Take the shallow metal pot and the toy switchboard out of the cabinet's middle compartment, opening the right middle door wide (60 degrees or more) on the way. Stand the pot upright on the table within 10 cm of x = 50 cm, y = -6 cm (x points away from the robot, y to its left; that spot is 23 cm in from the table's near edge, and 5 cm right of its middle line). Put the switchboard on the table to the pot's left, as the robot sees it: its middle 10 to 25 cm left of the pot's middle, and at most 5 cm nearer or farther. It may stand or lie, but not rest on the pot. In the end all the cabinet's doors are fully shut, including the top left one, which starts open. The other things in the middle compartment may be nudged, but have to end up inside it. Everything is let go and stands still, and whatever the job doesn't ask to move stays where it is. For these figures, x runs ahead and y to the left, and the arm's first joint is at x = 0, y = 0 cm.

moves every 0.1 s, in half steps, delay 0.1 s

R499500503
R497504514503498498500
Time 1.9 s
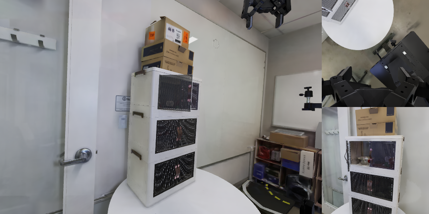C502 R588429368499600498598500480085

R490508530506496499500
R483514545511492498500
R475518558514490496500
R467522569517486494500
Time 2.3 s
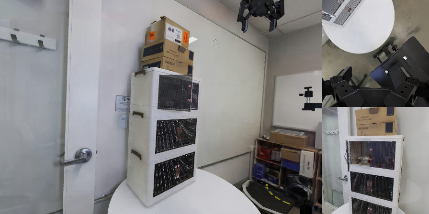C502 R586430374500600503599500483085

R459528579520486495500
R451532584523484495500
R440536586525484494500
R429538586526482496500
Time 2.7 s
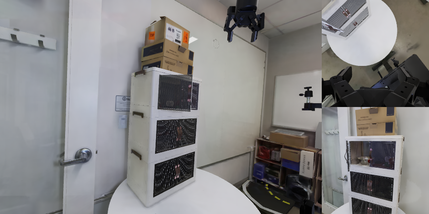C502 R578434389503598518600499492085

R420540584527482495500
R413542579528482497500
R406544572531482497500
R399544562531482500500
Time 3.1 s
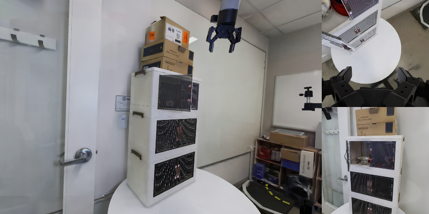C502 R563440405502593536600497502085

R395544550532482502500
R393544540532482502500
R393546528530484503500
R395544516530484503500
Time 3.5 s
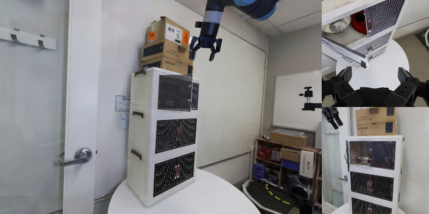C502 R544447415496584555599497513085

R399542503528486504500
R406540492528486507500
R413540485523488507500
R423538477521490508500
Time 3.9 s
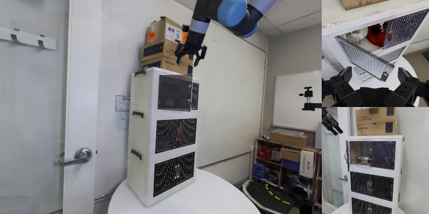C502 R526453416487572569598497521085

R432534474520492506500
R443528472518492506500
R453526473515492505500
R464522475510494505500
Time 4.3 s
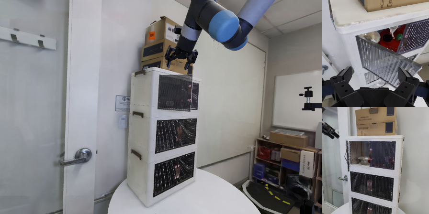C502 R514458412480561576597499526085

R475520478508496505500
R486514485
R495510491
R500508496
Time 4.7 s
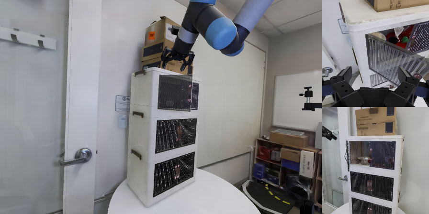C502 R510460410477557579596501528085

R501506497
R501506497
R501506497
R501506497
R501504497
hold
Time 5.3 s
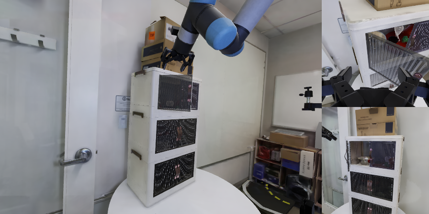C502 R510460409477557579596500528085

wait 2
R505506509
R509512518502498499500
R511518526
R512518528
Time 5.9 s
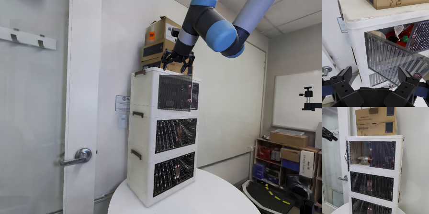C502 R510462411477557579596500529085

R514518527500498500500
R515516528
R513516529
R513514529501498502500
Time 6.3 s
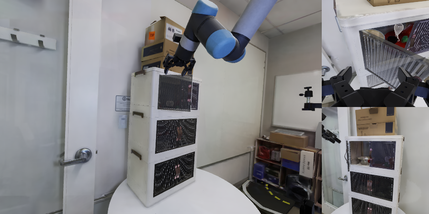C502 R513465415476557578595500530085

R513512529503496501492
R513512529504496502492
R514514531503496501493
R514514531501496502500
